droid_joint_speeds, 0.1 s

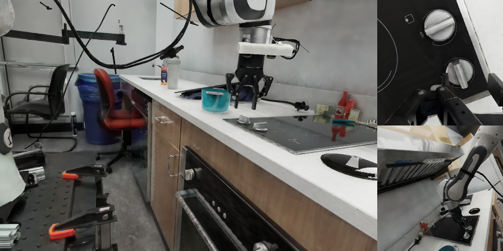R joints -13 25 22 -105 -13 127 -52, 630 74 56, -1 -2 -100, -92 39 1, 51. Camera 204 -479 170, 39 88 -27, 92 -38 6

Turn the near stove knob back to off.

[-0.11, 0.07, 0.12, 0.01, -0.06, 0.02, -0.68, 0.49]
